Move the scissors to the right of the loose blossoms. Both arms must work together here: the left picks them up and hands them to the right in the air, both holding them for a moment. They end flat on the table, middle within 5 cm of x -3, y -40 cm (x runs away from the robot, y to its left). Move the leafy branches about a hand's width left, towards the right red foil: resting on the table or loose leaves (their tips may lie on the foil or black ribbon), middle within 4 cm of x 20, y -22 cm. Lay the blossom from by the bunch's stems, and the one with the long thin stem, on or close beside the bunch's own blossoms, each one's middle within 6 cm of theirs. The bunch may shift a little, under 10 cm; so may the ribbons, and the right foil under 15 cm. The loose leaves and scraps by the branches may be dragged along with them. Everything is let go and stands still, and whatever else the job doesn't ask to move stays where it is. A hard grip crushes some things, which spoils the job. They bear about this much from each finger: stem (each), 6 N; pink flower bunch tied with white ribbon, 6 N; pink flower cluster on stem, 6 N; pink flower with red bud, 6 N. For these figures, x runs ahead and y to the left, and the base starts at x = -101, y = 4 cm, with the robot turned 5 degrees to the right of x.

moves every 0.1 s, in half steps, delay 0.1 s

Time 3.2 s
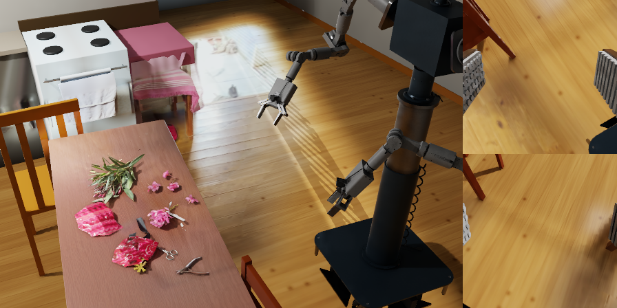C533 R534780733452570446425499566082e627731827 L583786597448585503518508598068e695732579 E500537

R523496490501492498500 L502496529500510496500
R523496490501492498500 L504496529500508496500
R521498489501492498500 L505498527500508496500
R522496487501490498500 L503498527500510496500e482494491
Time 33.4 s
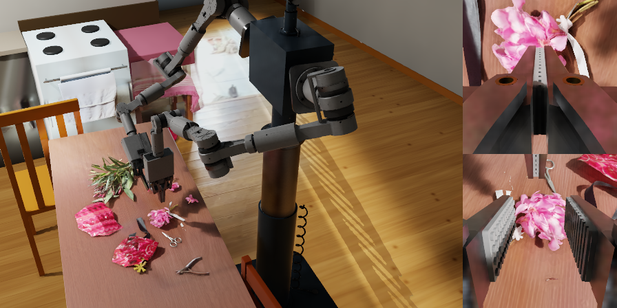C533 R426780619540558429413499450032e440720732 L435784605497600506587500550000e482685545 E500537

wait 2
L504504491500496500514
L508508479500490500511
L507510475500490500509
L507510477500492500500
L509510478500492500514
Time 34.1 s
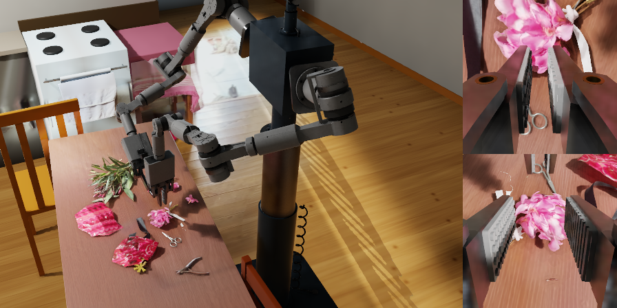C533 R426780619540558429413499450032e440720732 L436785601496600506583500556010e482686540 E500537

L509510476500490500514
L510512474500490500511e500496472
L509512476500492500500e499494474
L505508476498494499500
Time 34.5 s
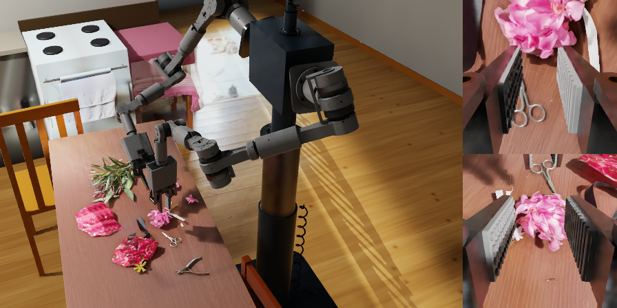C533 R426780619540558429413499450032e440720732 L438788596496600505579500561023e483686535 E500537

L506508479500492500515
L508512479500490500515
L509514476500490500510
L509512478500490500500
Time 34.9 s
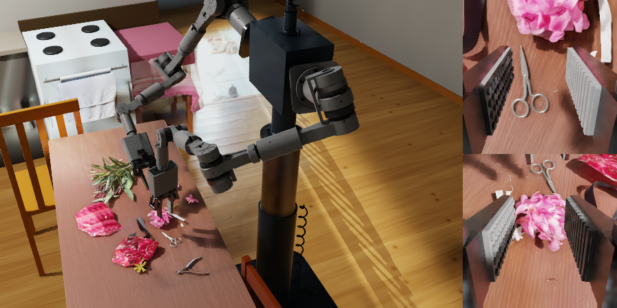C533 R426780619540558429413499450032e440720732 L439790592495600505575500567036e483687531 E500537

L507508481500492500500
L505510487500494500510
L506514485500496500510
L506514485500496500508
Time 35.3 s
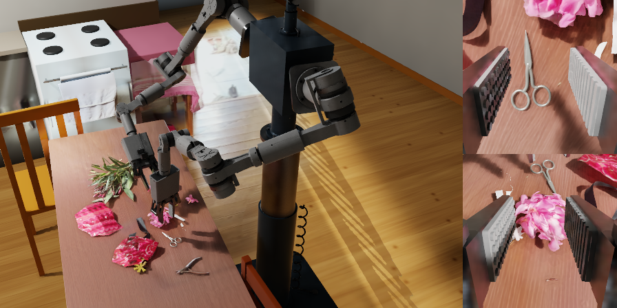C533 R426780619540558429413499450032e440720732 L440792588495600505571500570043e485689527 E500537

L505512487500494500500
L504510489
L504510491500498500500
L504508491500496500500
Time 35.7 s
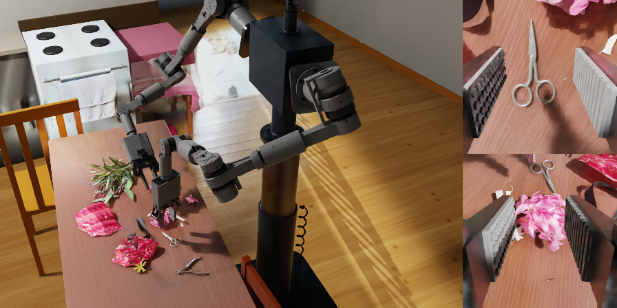C533 R426780619540558429413499450032e440720732 L441794586494600505569500572044e486690525 E500537

L502504494
L501506496
L501508496
L501508496
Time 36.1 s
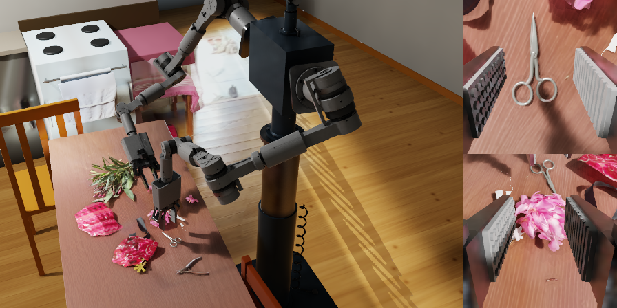C533 R426780619540558429413499450032e440720732 L442796585494600505568500573044e486691524 E500537

L501508496
L501508496
L501508496
L501508496
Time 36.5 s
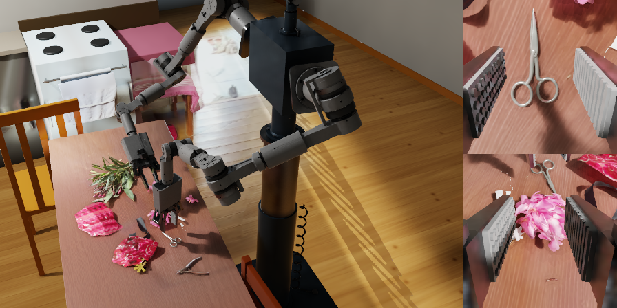C533 R426780619540558429413499450032e440720732 L442797584494600505568500573044e487692524 E500537

L501508496
L501508496e496494499
L501508496e496494499
L501508492
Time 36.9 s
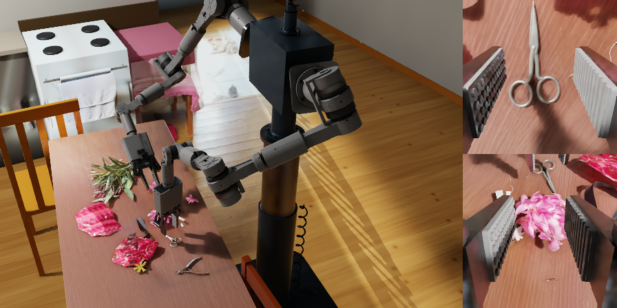C533 R426780619540558429413499450032e440720732 L443800583495600505568500573044e487692524 E500537

L500506496
L503504499
hold
hold
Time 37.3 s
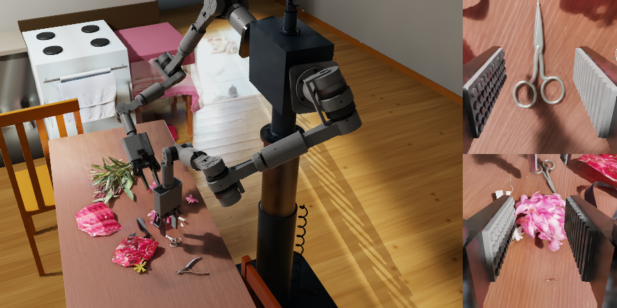C533 R426780619540558429413499450032e440720732 L442800583494600505568500573044e487692524 E500537

hold
L498506499500500500495
L498512499500500500495
L501514498501500498495
L500512500501500498491
L500510500500498500495
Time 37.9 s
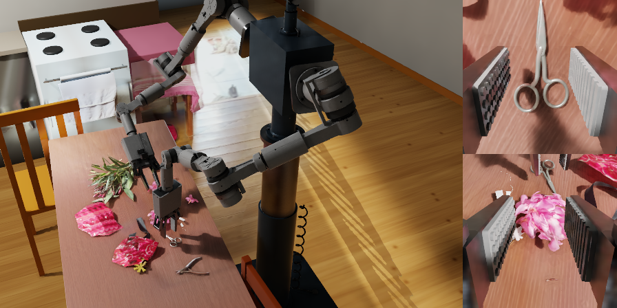C533 R426780619540558429413499450032e440720732 L442803582495600505568500573036e488693525 E500537

L500508500500500500491
L500510500500500500495
L500510500
L502506501
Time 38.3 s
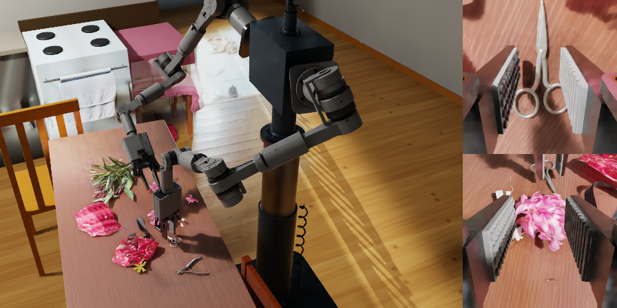C533 R426780619540558429413499450032e440720732 L442805582495600505568499573024e488694525 E500537

L500504500
L500508500
L500508500
L502508501
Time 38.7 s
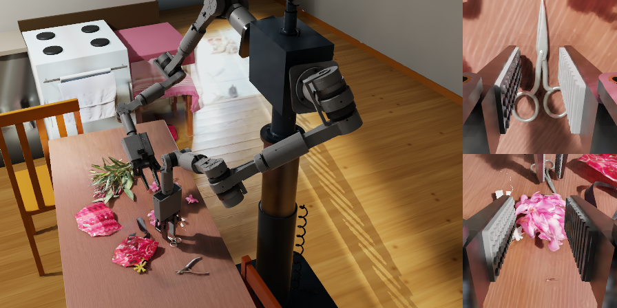C533 R426780619540558429413499450032e440720732 L442806582495600505568500574024e489695526 E500537

L502508501
L500510500
L500510500
L500504500
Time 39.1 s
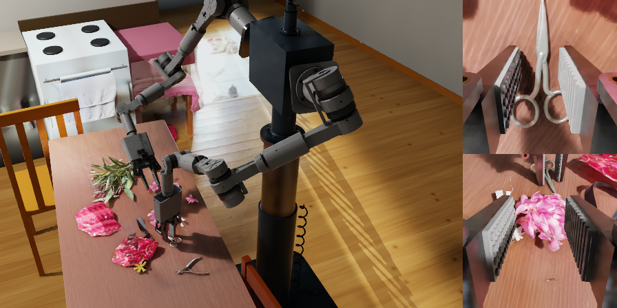C533 R426780619540558429413499450032e440720732 L442807582495600505568500574024e489696527 E500537

L502502501500500500495
L502502501500500500495
L505506498500500500491
L505504498498500499491
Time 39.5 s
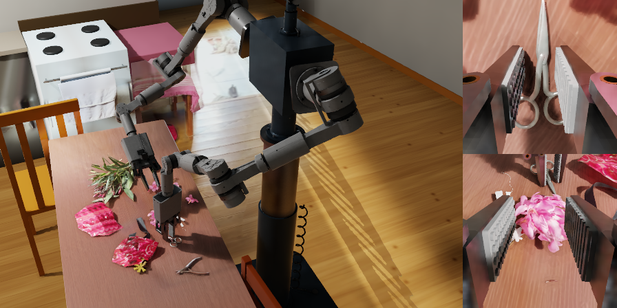C533 R426780618540558429413499450032e440720732 L442807583494600506568500574018e489696527 E500537

L502500501498500499492e493492502
L505502498498502499495
L501498498500502500495
L501500498500500500495
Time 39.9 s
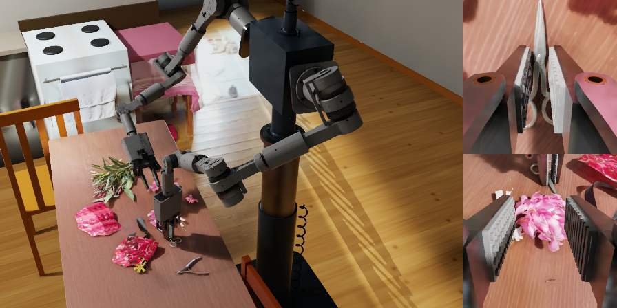C533 R426780619540558429413499450032e440720732 L442807583494600505568500573011e488695527 E500537

L500500500500500500506
hold
hold
hold
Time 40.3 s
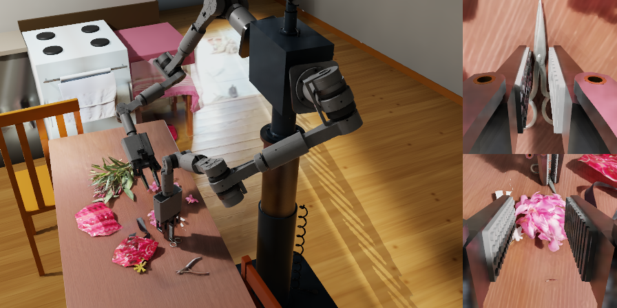C533 R426780619540558429413499450032e440720732 L442807583494600505568500573011e488695526 E500537

L500488500
L500476500
L497472501
L497472501
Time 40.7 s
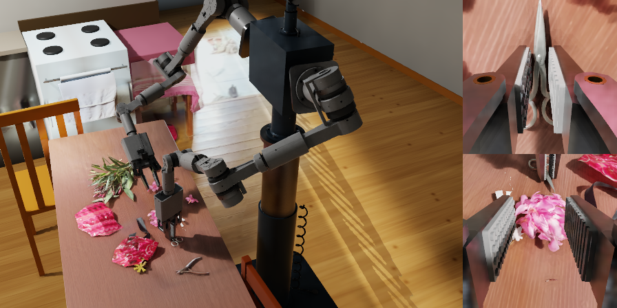C533 R426780619540558429413499450032e440720732 L443804582495600505568500573011e488693525 E500537

L497478501
L497478503
L499474504
L496472505
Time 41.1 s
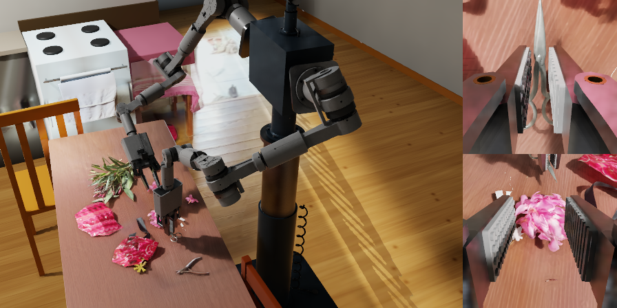C533 R426780619540558429413499450032e440720732 L443799582495600505568500573011e487691523 E500537

L496472505
L498474506
L496476511500502500500
L492478516500506500500
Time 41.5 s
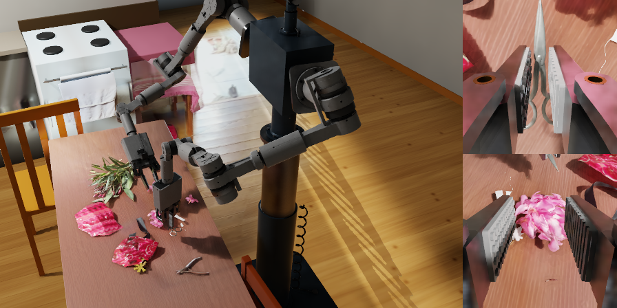C533 R426780619540558429413499450032e440720732 L442794583495600505568500573011e485688523 E500537

L490480520500508500500
L492480521500508500500
L492480521500508500500
L492480521500506500500
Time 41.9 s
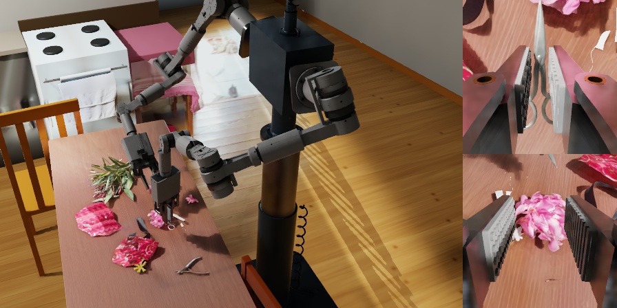C533 R426780619540558429413499450032e440720732 L441790588496600505573500569011e483685526 E500537

L493480519502506501500
L492486521502508501500
L491492524500508500500
L490492526500510500500
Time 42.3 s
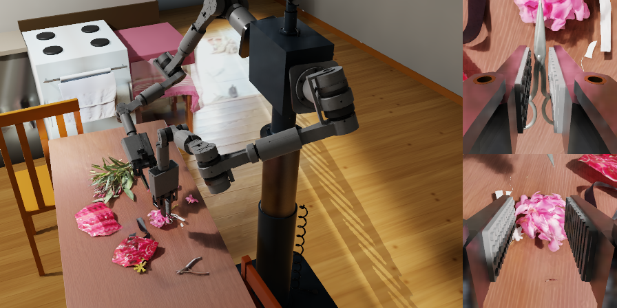C533 R426780619540558429413499450032e440720732 L439787592496600506576499564011e482683529 E500537

L491492524500510500500
L492492521499506502500
L492494521499506502500
L495494519500506500500
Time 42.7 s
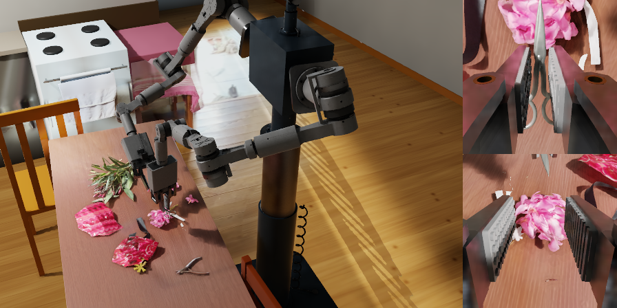C533 R426780619540558429413499450032e440720732 L437785597496600506580500560011e481682534 E500537

L495494518500506500500
L496496511
L496498511500504500500
L495498513
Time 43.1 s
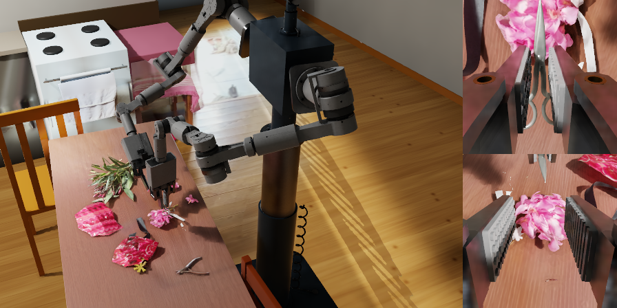C533 R426780619540558429413499450032e440720732 L437785599496600506582500557011e480682537 E500537

L496498511500504500500
L496498509
L496498509500504500500
L496498509
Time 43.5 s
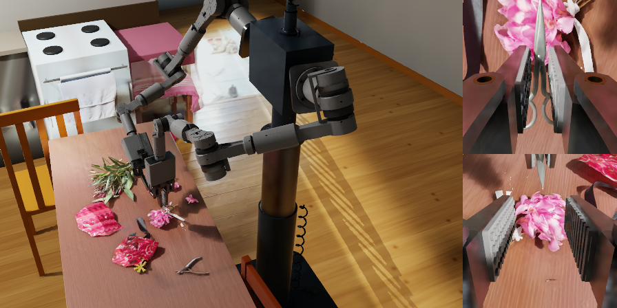C533 R426780619540558429413499450032e440720732 L436784601496600506584500554011e480681540 E500537

L496498509500502500500e493486512
L496498509500504500500e493484512
L495498507
L496500509500504500500
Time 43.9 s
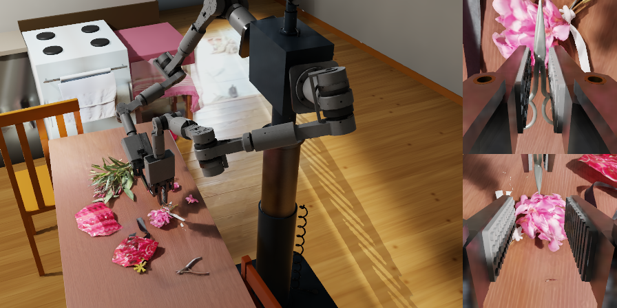C533 R426780619540558429413499450032e440720732 L435784603497600506585500553011e479680543 E500537

L496500509
L496498509
L496498509500504500500
L496498509
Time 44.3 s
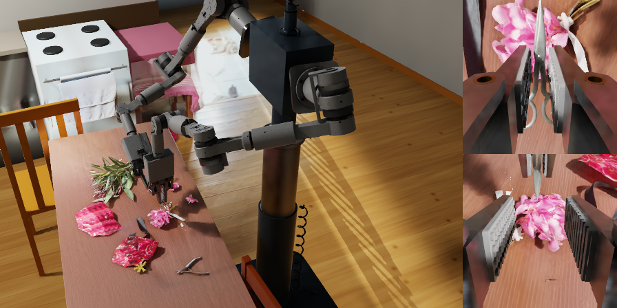C533 R426780619540558429413499450032e440720732 L435784605497600506586499550011e480680545 E500537

L498498506
hold
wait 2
R505506493
R509512488
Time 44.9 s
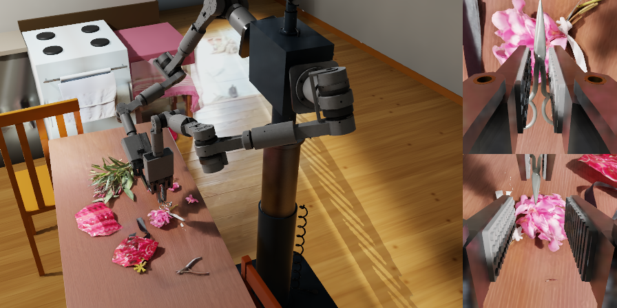C533 R426780618540558429413499450032e440720731 L434784606497600506587500550011e480680546 E500537

R509512487
R508510490
R507508492
R505508491
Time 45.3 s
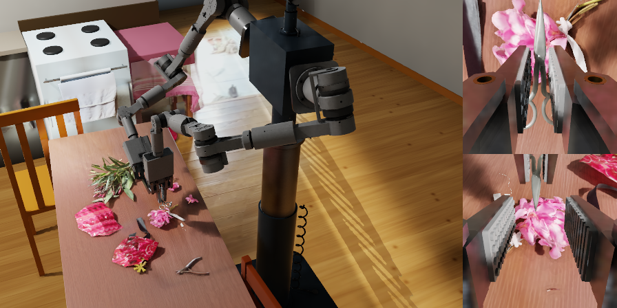C533 R428782616540558429413499450032e441721729 L434784606497600506587500550011e480680546 E500537

R505508491
R505506491
R505506493
R504506495
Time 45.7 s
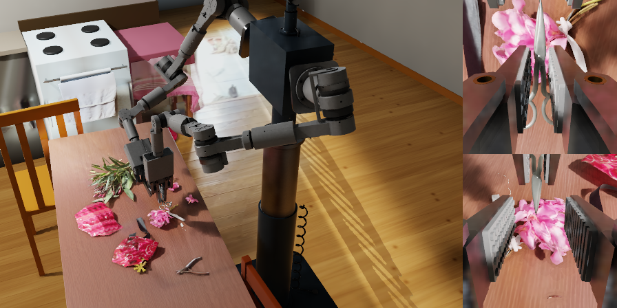C533 R429784614540558429413499450032e442721727 L434784606497600506587500550011e480680546 E500537

R504504495501498498500
R504504495
R502504494
R504504495
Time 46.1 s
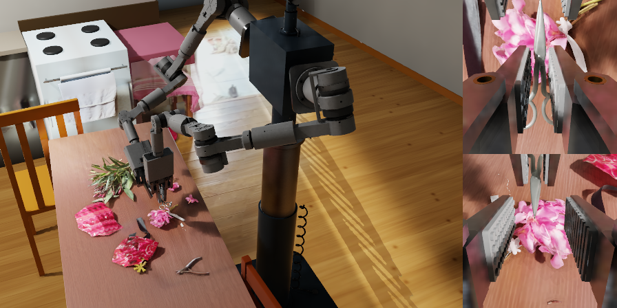C533 R429785613541557429414500450032e442722726 L434784606497600506587500550011e480680546 E500537

R504506495
R504506495
R504504495
R504504495
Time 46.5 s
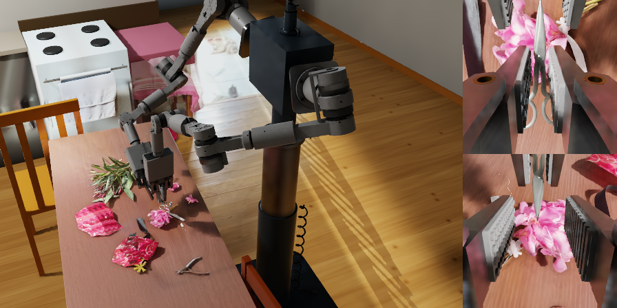C533 R430786612541557429414500450032e442722725 L434784606497600506587500550011e480680546 E500537

R504506495
R503504497
R501502498500500500495
R500500500500500500495
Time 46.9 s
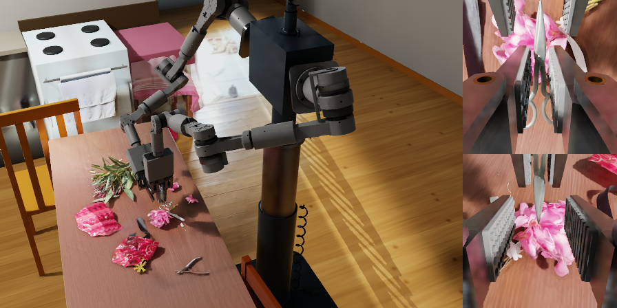C533 R431787611541557429414500449031e443722724 L434784606497600506587500550011e480680546 E500537

R500500500500500500491
R500500500500500500491
R500500500500500500491
R500500500500500500491
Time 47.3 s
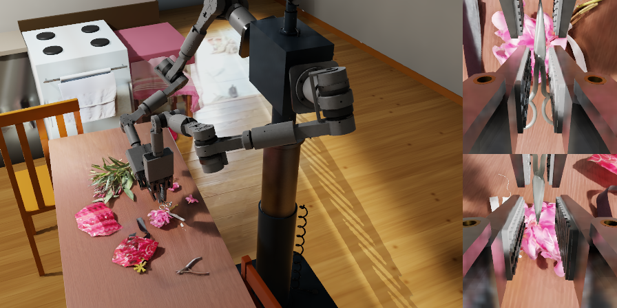C533 R431787611542557429414500449017e443722724 L434784606497600506587500550011e480680546 E500537

R500500500500500500492
R500500500500500500493
R500500500500500500495
R500500500500500500495
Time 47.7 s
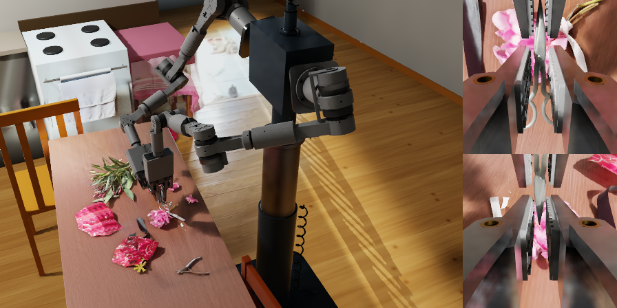C533 R431787611542557429414500449006e443722724 L434784606497600506587500550011e480680546 E500537

R500500500500500500495
R500500500500500500495
R500500500500500500495
R500500500500500500506
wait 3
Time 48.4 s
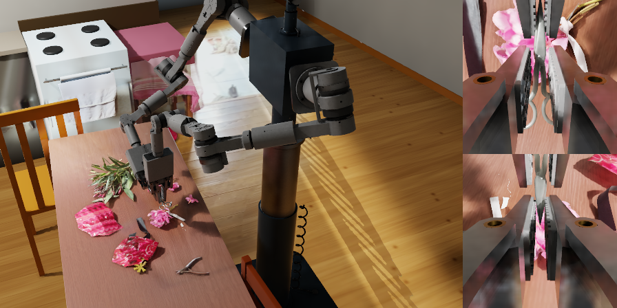C533 R431787611542557429414500449005e443722724 L434784606497600506587500550011e480680546 E500537

L500500500500500500540
L500500500500500500540
L500500500500500500540
L500500500500500500527
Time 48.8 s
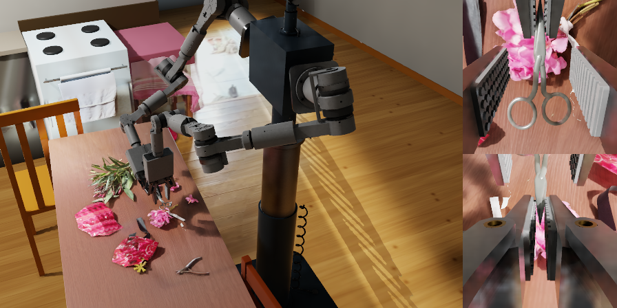C533 R431787611542557429414500449005e443722724 L434784606497600506587500550051e480680546 E500537

L500500500500500500515
L500500500500500500507
hold
hold
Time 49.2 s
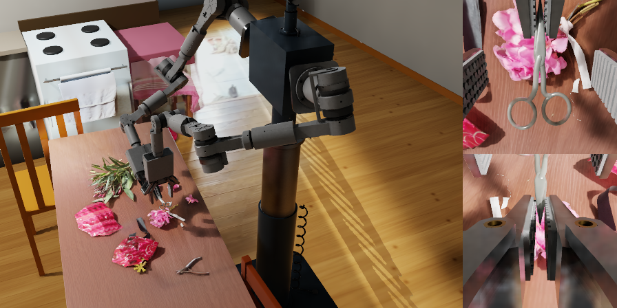C533 R431787611542557429414500449005e443722724 L434784606497600506587500550065e479679545 E500537

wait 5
R499500513 L504494495
R497500525 L506490490
R496502528 L508488486
R495502530 L508488486
R497500529 L507488488
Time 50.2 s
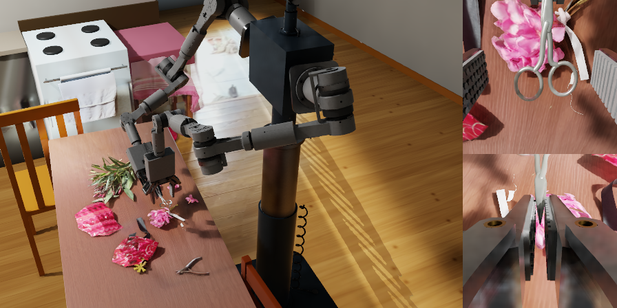C533 R431787616542557430414500449005e443722728 L436782603497600506587499550065e479678541 E500537

R496500526 L505488487
R496502526500504500500 L504490489
R496504528 L506492490
R497504531502504501500 L506492490
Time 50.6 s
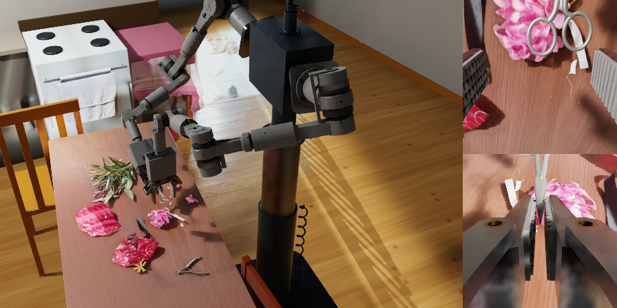C533 R430788622541557429413500450005e444723733 L438780601497600506587499550065e478676537 E500537

R496502528502506501500 L504492489e495484485
R496502528503504499500 L504492489e495484485
R497504531503504499500 L505492487
R495502530502506501500 L506492490
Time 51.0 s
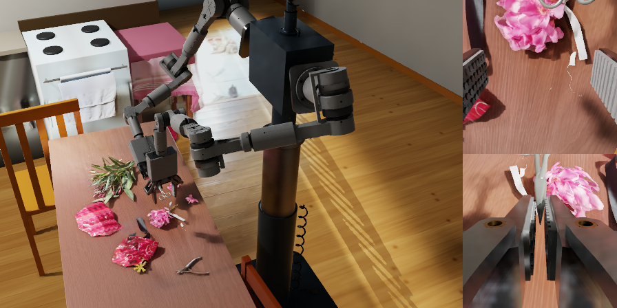C533 R429788627538558428412500453005e446723739 L439778598497600506587499550065e478674534 E500537

R497502529 L506492490
R497504529502504501500 L507494488
R496504528502508501500 L508494486501496503500
R496504528503508499500 L508494486501494503500
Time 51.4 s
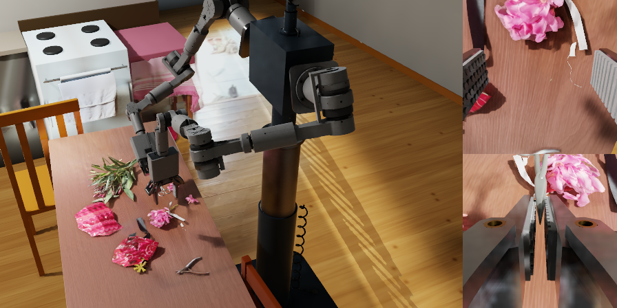C533 R428788633535559427410500457005e449723745 L440776596496600506586501551065e478673530 E500537

R497504529503506499500 L508494486502496501500
R497502529502506501500 L508496486502496501500
R497504531504506501500 L509496486501496503500
R497504531504506501500 L509496486503496503500
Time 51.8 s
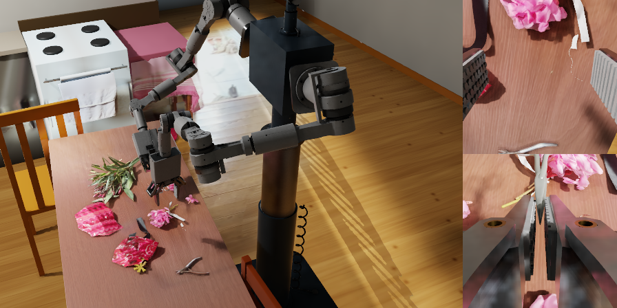C533 R428789639531561427408501461005e452722751 L442775593494600507584501554065e478673524 E500537

R496504528502506501500 L508496484502494501500
R496504528503508499500e522502521 L508498484502494501500
R497504529503508499500 L508498484503494503500
R498502527502506501500 L511498483501494503500
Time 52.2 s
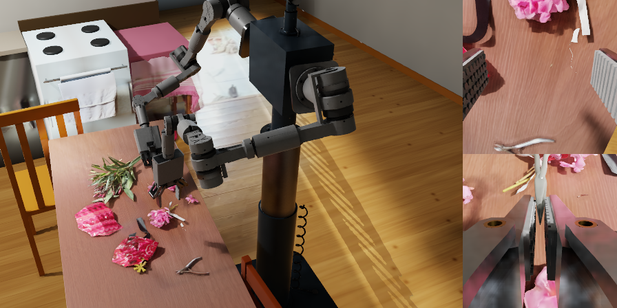C533 R426789645527562426406501466005e455722756 L444774589492599509581501558065e480673519 E500537

R496502528502506501500 L511500483501494503500
R496504528502506501500 L511500483503494503500
R497504529503506499500 L511500483502494501500
R497504529503508499500 L510498485502494501500
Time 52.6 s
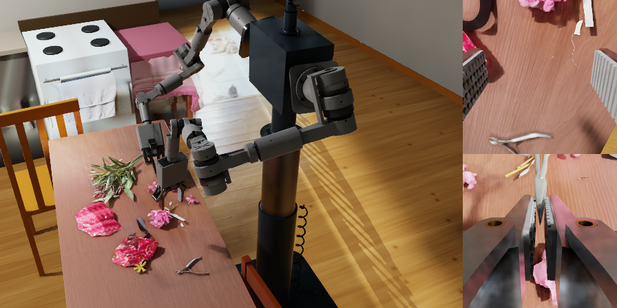C533 R426790651524563426405501470005e458721761 L446774586490599510579502562065e482674513 E500537

R497504529502508501500 L508498484503494503500
R497504529502506501500 L511500483501494503500
R497504529502506501500 L511500483502492501500
R497502529502506501500 L510500485504494501500
